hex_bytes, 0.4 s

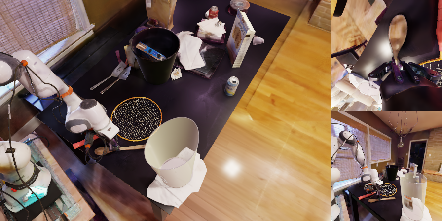R -259 1155 487, 22 96 -20, -11 22 97, 14. Camera 1174, 0 85 53, 100 0 0

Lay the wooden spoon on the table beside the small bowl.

8047F87FA7F68067FAA80
